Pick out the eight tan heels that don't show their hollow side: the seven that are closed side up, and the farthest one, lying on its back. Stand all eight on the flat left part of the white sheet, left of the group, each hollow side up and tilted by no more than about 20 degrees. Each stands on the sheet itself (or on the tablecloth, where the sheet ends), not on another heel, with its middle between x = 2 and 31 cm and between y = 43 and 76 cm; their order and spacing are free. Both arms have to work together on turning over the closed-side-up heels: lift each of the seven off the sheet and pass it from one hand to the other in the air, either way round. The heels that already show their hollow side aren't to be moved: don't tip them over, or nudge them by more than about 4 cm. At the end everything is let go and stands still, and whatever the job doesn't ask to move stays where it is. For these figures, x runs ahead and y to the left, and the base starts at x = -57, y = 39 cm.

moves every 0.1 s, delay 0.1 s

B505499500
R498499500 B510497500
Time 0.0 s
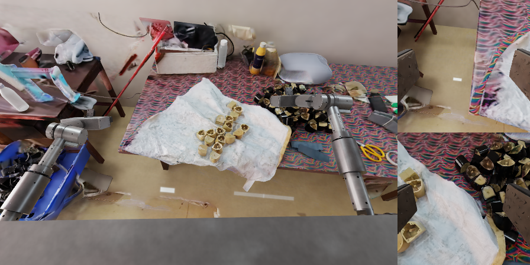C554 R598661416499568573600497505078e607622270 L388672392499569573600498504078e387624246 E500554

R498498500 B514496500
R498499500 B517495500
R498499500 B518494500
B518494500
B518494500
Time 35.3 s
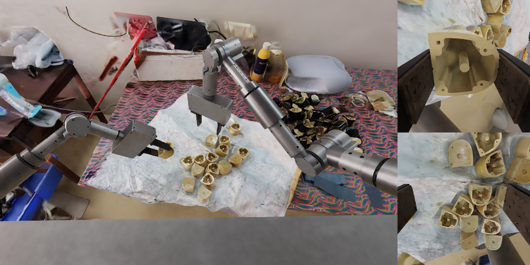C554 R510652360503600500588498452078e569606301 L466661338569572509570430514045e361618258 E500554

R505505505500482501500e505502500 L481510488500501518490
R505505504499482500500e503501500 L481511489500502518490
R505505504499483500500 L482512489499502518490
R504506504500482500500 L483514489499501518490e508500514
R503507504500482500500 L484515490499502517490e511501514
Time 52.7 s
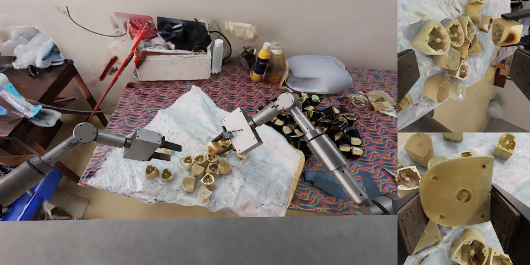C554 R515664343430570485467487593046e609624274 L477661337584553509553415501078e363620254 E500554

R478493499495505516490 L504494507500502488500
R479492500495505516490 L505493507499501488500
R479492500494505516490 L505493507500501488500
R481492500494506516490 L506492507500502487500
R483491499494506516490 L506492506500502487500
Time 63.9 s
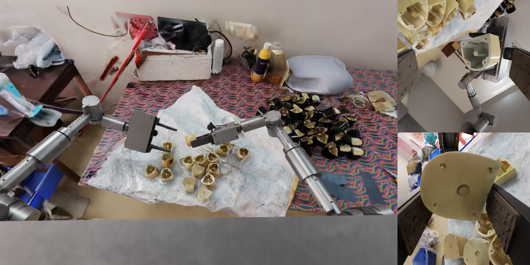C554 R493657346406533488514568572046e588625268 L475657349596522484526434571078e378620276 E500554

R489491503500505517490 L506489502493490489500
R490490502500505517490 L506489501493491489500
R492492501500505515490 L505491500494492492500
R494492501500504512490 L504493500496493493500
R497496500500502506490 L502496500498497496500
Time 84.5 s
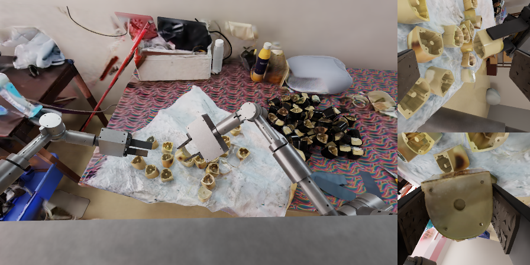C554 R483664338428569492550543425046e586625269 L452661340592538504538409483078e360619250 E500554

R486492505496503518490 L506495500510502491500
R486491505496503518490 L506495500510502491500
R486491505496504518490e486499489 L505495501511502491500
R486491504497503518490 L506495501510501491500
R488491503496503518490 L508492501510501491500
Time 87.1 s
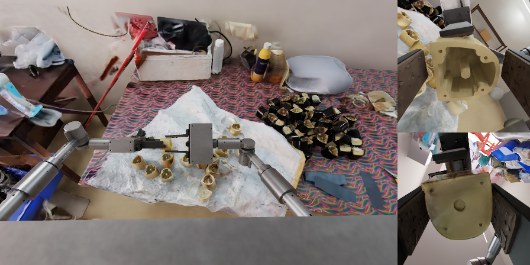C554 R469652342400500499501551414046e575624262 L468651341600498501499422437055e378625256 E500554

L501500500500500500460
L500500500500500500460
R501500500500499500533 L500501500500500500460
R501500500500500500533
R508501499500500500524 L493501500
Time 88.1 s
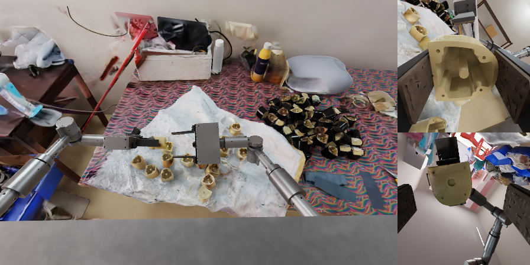C554 R476653340400508497507551414078e582626260 L462652342600508500507421439045e373624256 E500554

R514503490504497486500 L482507505498500518490
R514504490503497486500 L483506506498500517490
R513504489503497486500 L484508506498501518490
R512504489504497486500 L484508507498501518490
R512504488504496486500 L484508508498500518490e488491514
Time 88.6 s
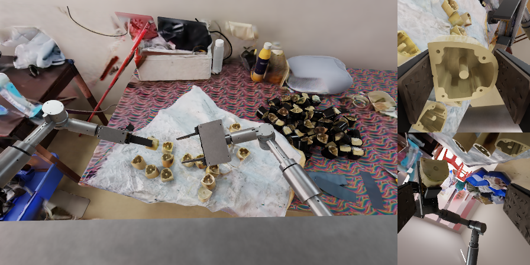C554 R483654335406534493525552418078e590628257 L453656345591541498533424444045e361619260 E500554

R512504488503496486500 L484509508498500518490e491492515
R512504487503497486500 L485509508498500518490
R511504487504497486500 L485508508498500518490
R511504487504496485500 L486509508499500517490
R511504487503496485500 L486510508499500517490
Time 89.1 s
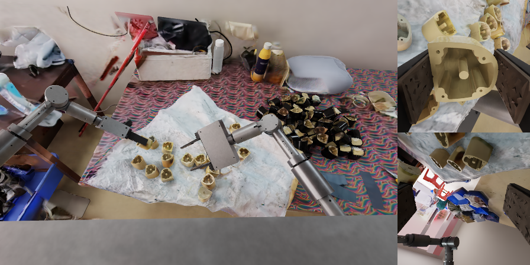C554 R490657328419558491543547423078e597628259 L445660349572569495557436448045e356613269 E500554

R510504488503496486500 L487511508498499518490
R510505488504497486500 L488511508499499518490
R510505487504497486500 L488512508499500518490
R510505486503496486500 L489513508498500518490
R509505487503496486500 L491513507499500518490
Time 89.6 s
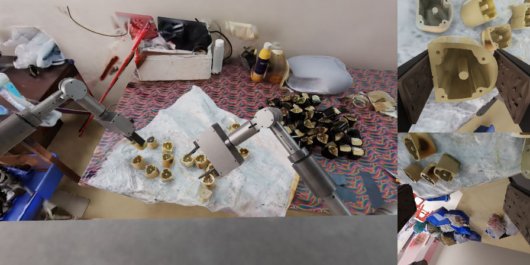C554 R496659321439578490560538429078e599627264 L438667352546589493576457452045e356608281 E500554

R509505487503496486500 L492514506499500518490
R509505487503496486500 L495516504499500515490
R509505487504497486500 L497516503500500512490
R509506487504497486500 L499517502500500506490
R508507487503496486500 L500519501
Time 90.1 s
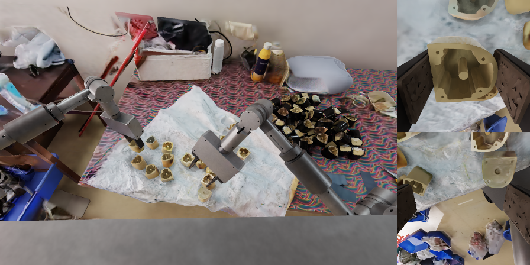C554 R501662314462592493572524435078e597626270 L434675354520598491586478453045e362605291 E500554

R507508488503496486500 L500517500
R506507489503497487500 L500512500
R504505493502498492500 L500507500
R503505495501498494500 L500505500
R504506495501498492500 L500505500
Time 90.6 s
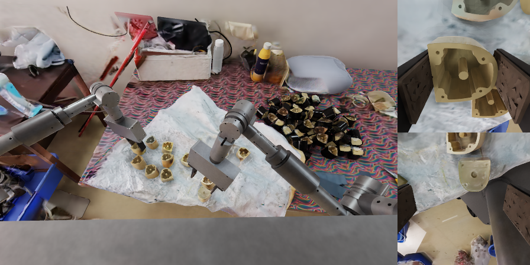C554 R504665309482598496579512440078e592625275 L434681355519598491586479454045e364606291 E500554

R504506497502498493500 L500505500
R502505497502498495500 L500504500
R502504497501499496500 L500502500
R501504498500499496500 L500503500
R501505499501499495500 L500505500e504504497
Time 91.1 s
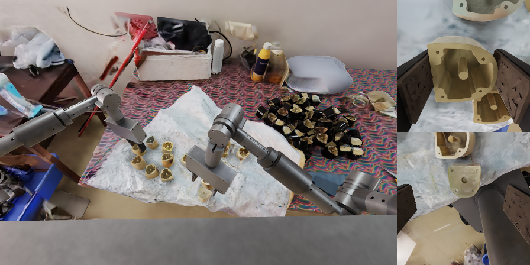C554 R505667307493600499582505442078e589624277 L434683355519598491586479454045e364607290 E500554

R502505499501499494500 L500506499
R501504499501499496500 L500505498
hold
hold
hold
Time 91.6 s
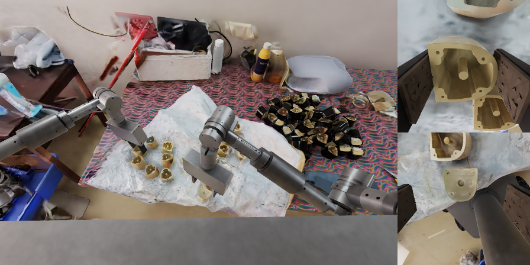C554 R505669307499600500582501443078e587623279 L435685354519598490586479453045e366608290 E500554

hold
R501508500500499499483 L500500501500500500514
R500516500500499499483 L501500501500500500513
R500520500500499500494 L501500501500500500508
R500521499
R501522499 L499494501
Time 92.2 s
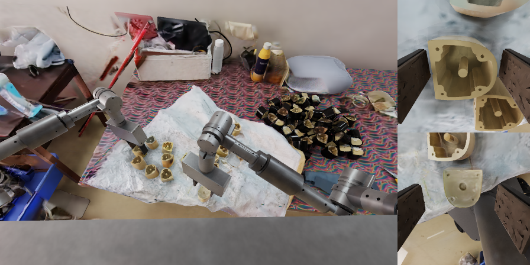C554 R505675307499600501583501444062e587624278 L434686354519598490586479453059e365608290 E500554

R501522500 L497489500
R500520500 L496483501
R500517500 L496478503
R501514500 L499481501500500497519
R500512500 L502486498501501494519
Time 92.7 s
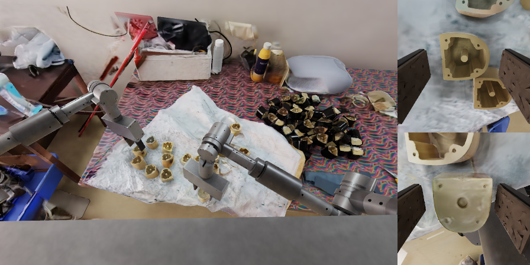C554 R505685307499600501583501444062e589625276 L433678355520598491586478453066e363606290 E500554

R500507500500499500460 L505488496502502491505
R500503500500499500460 L506491493501501489500
R500501500500500500460 L507492492501501489500
R500500499500500500460 L508493491502502489500
R500493500500500500460 L509494491502501489500
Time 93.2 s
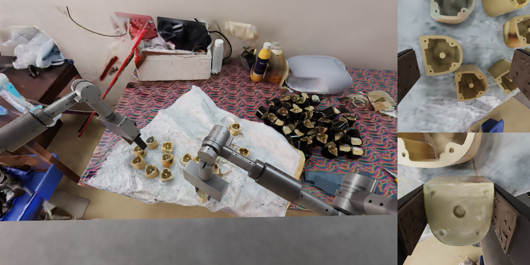C554 R505687307500600501583501445046e589625275 L436672352537593493579465449077e358608283 E500554

R500486500 L508495491501501489500
R500480500 L508495491501502489500
R500476500e494500499 L509495491502501489500
R497478502500500505490e502502494 L510495490502501489500e500510477
R495481504499500510490 L509496490502501489500
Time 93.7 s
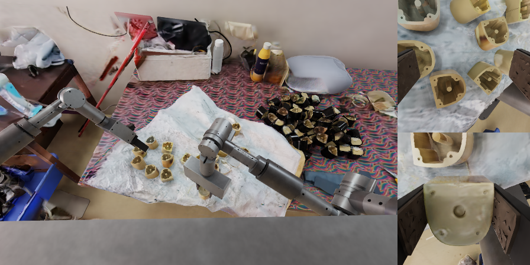C554 R505679307499600500583501445046e589625275 L441669347555583495568452445077e355611273 E500554

R493484508499501515490 L509496491502501488500
R490486511499501518490 L509496491502501489500
R489489512499501518490 L510496490502501489500
R489490513499501517490 L510496490502501489500
R488491513499501517490 L509495491502501489500
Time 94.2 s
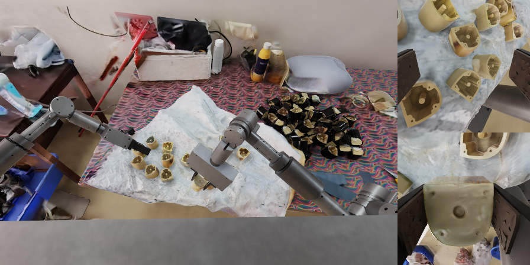C554 R500671312469595498579524444046e597626270 L447666342571570497555441440077e356615262 E500554

R487492513499501518490 L510495491503501489500
R487493513499501518490 L510495491503501489500
R487493514499502518490e503503480 L510495491503501489500
R486493513498502518490e500503480 L510495492503500489500
R486493513498501518490 L510495492502500488500
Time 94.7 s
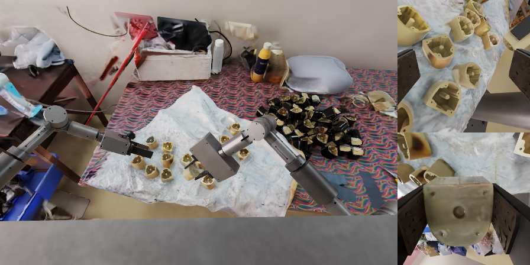C554 R492665320439579498565549442046e602628262 L452663338584554499540436435077e359618253 E500554

R486493513499501518490 L510495491502501488500
R486493513499502518490 L510494491503500489500
R485492512498501518490 L510493492503500489500
R485491512498501518490 L510494492502500489500
R486490510498501518490 L510493494503500489500
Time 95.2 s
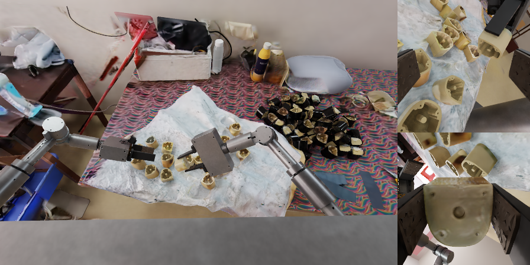C554 R484661327416554497545567440046e600628256 L458659334594534501525433430077e365622246 E500554

R487490508498501518490 L510492493503500489500
R488490508498501518490 L510491494503499489500
R489490506499501518490 L509491495503499489500
R490490504499501518490e478499494 L509490496502500489500
R491490503498501519490 L509490496503500489500
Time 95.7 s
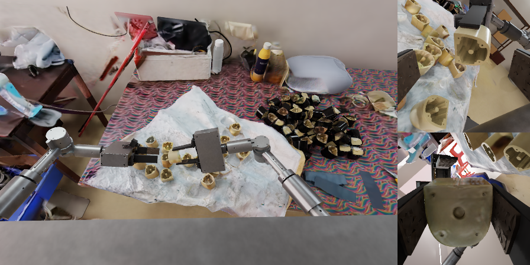C554 R478656331403522497519576438046e593628253 L463655331599514503512434426077e371624242 E500554

R492490502498501516490 L507491498503499490500
R494493500498501512490 L505491499501499492500
R497494500499501507490 L503495500500500496500
R499497501
hold
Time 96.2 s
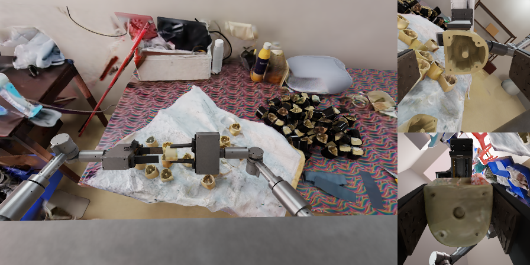C554 R475652332400500499501577436046e585627252 L465651329600501504504435424077e376626241 E500554

hold
hold
hold
L509500500501501498485
L517501499502502496485
L519500499501501497494
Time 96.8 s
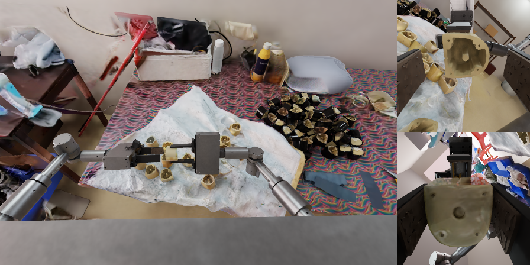C554 R475653332400500499501576436046e585627252 L467651330600499504502436423066e377626242 E500554

L519499500
L514500501
L510500500
L506500499500500500460
L503500500500500500460
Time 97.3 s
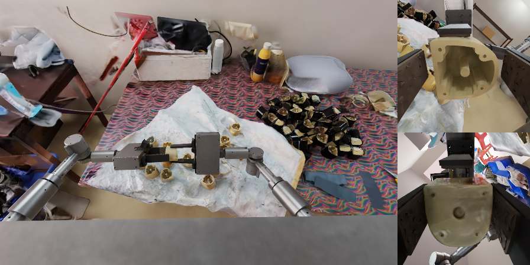C554 R475653332400500499501577436046e585627252 L474651330600497504501436423054e381627243 E500554

L501501500500500500460
L500501500500500500460
R501500500500500500533 L500500500500500501460
R501500500500500500533
R504501500500500500523 L494501500
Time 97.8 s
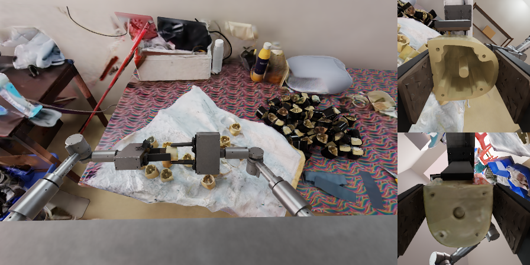C554 R475653332400500499501577436066e585627252 L475651330600497503501437423045e381627243 E500554

R508501500 L489501501
R509500499501499498500e511502500 L487502503498500505490
R509500500503499497500 L486504504496500509490
R509501500504499496500 L486505504495500513490
R508501500504499495500 L487505505494501516490
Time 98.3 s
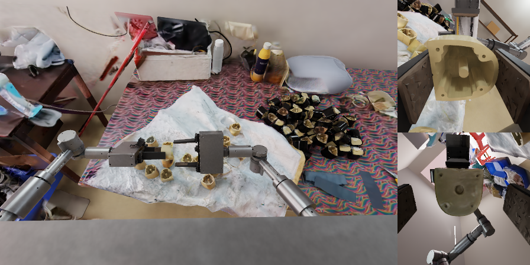C554 R478652332400503497504578438078e589628253 L469652331600506503507433426045e377626243 E500554

R509501500504499494500 L488506506494500517490
R509501500504498494500 L488507507494499517490e484495507
R509501500505498495500 L488507507494499516490
R509501500505499495500 L489507508494499516490
R509501500504499495500 L490507508494498516490
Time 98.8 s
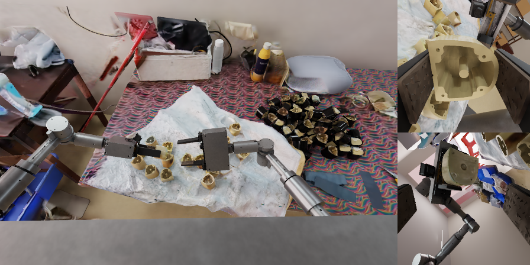C554 R483652332401513495513583445078e594628253 L463656334593536501529428436045e367622247 E500554

R509501500504499495500 L490508509495498516490
R508501500505499494500 L491508509495498517490
R508501500504498494500 L492508509494497517490
R509500500504498495500 L493508509495497516490
R509500500505499495500 L493508509496496516490
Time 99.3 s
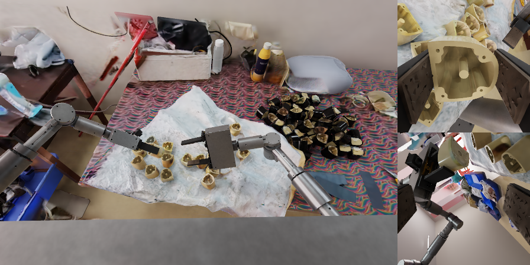C554 R487653332403523495523585452078e599628254 L458660339578563499553433448045e361619258 E500554

R509501500504499495500 L493509509496496516490
R509501500504499495500 L493509509496496516490
R509500500505499494500 L495509509496496516490
R509500500505498494500 L496510509496496516490
R509501500504498495500 L496511508497496516490
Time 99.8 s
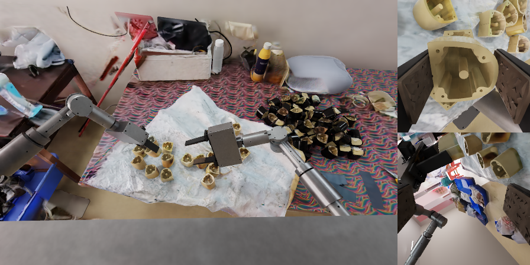C554 R492653332406533495532586461078e604628255 L454665343556583497575448459045e363616271 E500554

R509501500504499495500 L496511508498495516490
R509500500505499495500 L497511506498495517490
R509500500504499494500 L498512505497496517490
R509500500504499494500 L500512504498496513490
R509500500505498495500 L500512503500497511490e518500511
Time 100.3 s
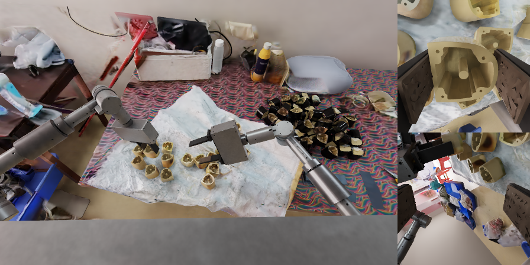C554 R497653332410543496542585469078e609628256 L452672346528596495591472470045e370613284 E500554

R508500500504498495500 L500515501500499506490
R509500500504499495500 L502518500
R509500500505499495500 L501516500
R509499500504498494500 L500513500
R509499500504498494500 L500511500
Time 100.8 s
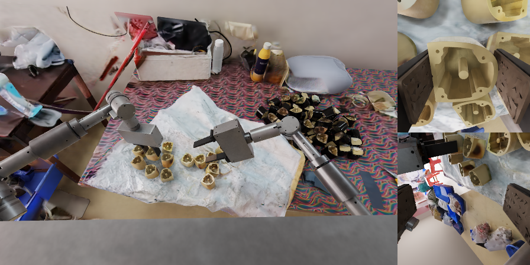C554 R502653332414552497551583477078e614627258 L452680347521598494594479472045e374614286 E500554

R508499500505499495500e504499500 L500509500
R508498500504499495500e503500500 L501508500
R508498500504499495500 L501508500
R508498500505499495500 L500505500500500500515
R509498500504498494500 L500502500500500500515
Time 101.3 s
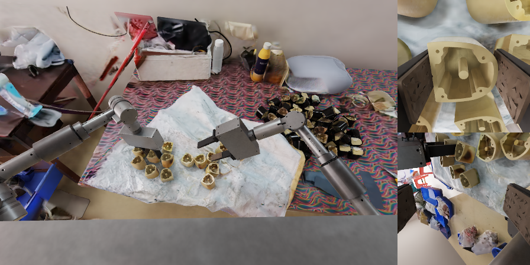C554 R506651333420560500559579486078e617626260 L452685347521598494594479472048e375614285 E500554

R509498500504498494500 L501500500501500500509
R508497500505499495500
R507496500504499496500 L498494501
R507496500503499496500 L497487502
R510486500 L499479501
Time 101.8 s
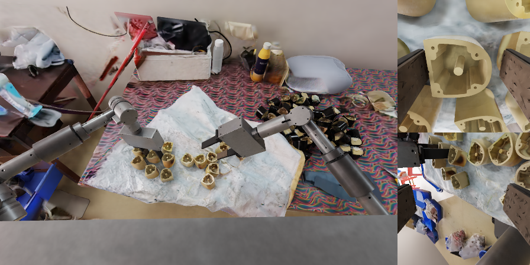C554 R510650333426567503567574493078e620625262 L451685347520598494593479471060e375614285 E500554

R513475500 L500474500
R517466501 L501467503501499501518
R520461500 L501461504503499503518
R520460500 L502459505505500504500
R520461501 L502460505505500504500e508496511
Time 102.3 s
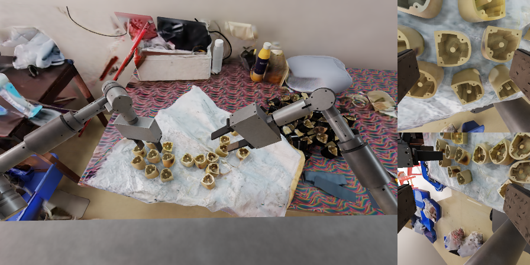C554 R518634333427568503568573494078e625622267 L451668347517598496594482472078e374612289 E500554

R519465501 L501463505505500504500e510496511
R517468500e502496512 L502467505505500504500
R514472500e500497511 L502472504505500505500
R512475501 L502475504505500505500
R510480500 L501479504504500504500
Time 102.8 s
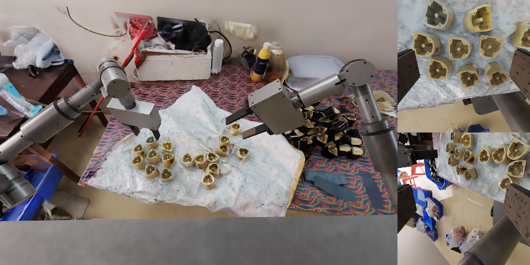C554 R527616333427568503568573494078e627620274 L451650350509600505596493472078e378608295 E500554

R508484500 L501483503504500503500
R505492500 L501491502
R502498500 L501497501
hold
hold
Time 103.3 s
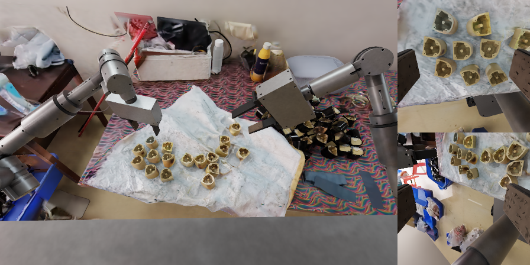C554 R530610333427568503568574494078e628618277 L452644351505599509596498471078e380606299 E500554

hold
L507509500497500499500
L513518500493501499500
L517524499491502500500
L519526499491503500500
L515520500493502499500
L513518499493501499500
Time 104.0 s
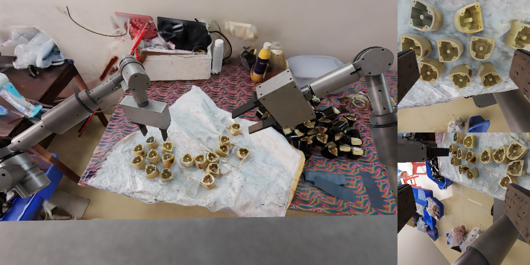C554 R530610333427568503568573494078e628618277 L458654351506600495595493469078e387606301 E500554

L513519498492502499500
L511517499493502500500
L506510500496501500500
L505508499496501499500
L504510498495501500500
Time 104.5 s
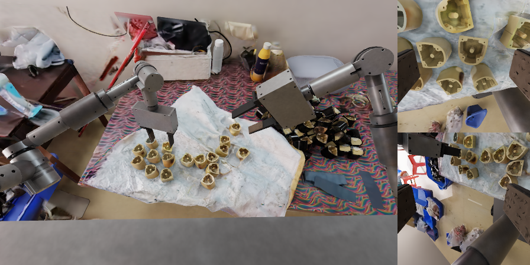C554 R530610333427568503568573494078e628618277 L463663350506598483594489467078e393605303 E500554

L504509498495501500500
L504506499496501499500
L503505499497501500500
L502503500
L501503500498501500500
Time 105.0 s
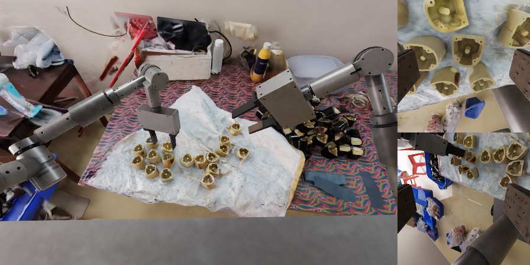C554 R530610333427568503568573494078e628618277 L465667349506597476593486467078e396604305 E500554

L501505498497501499500
L501505498496500499500
L501505499496501500500
L501502500
hold
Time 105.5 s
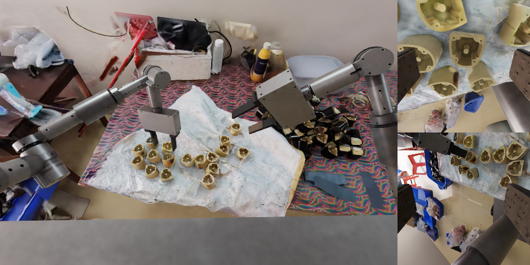C554 R530610333427568503568573494078e628618277 L465669349506595470593483466078e399603306 E500554

hold
hold
hold
L501507498499500499477
L502514496498500497477
L502517494498500497493
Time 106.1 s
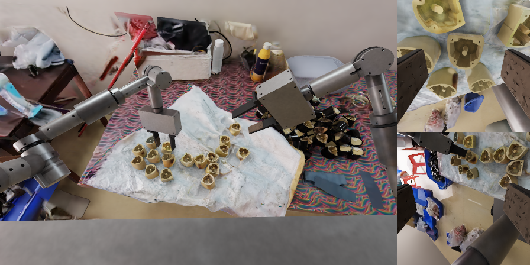C554 R530610333427568503568573494078e628618277 L466671348507595469592482466060e399603306 E500554

L502518493498499497500
L502519493
L502521492
L502519493
L502516494
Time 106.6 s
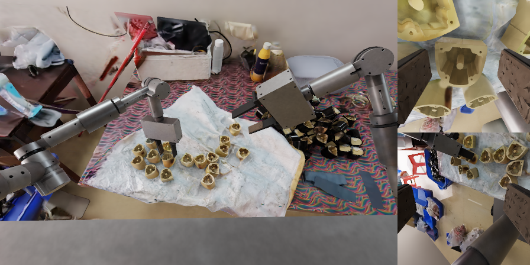C554 R530610333427568503568573494078e628618277 L468680345512594467592477468057e399606303 E500554

L501513495
L501511495
L501506497500500500460
L500503499500501500460
L500501500500501500460
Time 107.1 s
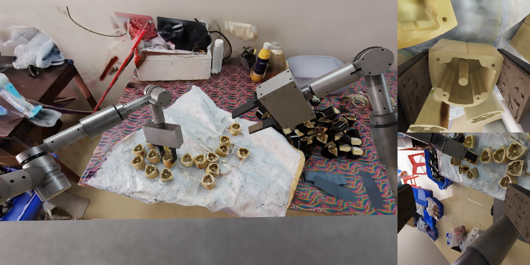C554 R530610333427568503568573494078e628618277 L468685343512594467592477467047e400607301 E500554

L500500500500500500460
L499494502500500500460
L499487505
L498481507
L497477509
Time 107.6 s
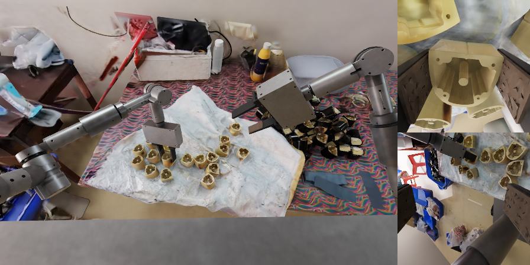C554 R530610333427568503568573494078e628618277 L467683344511594466591477466047e400607301 E500554

L498485504502505501490
L500493499504510502490
L500496497505514503490
L500497496505516504490
L501498495505517504490
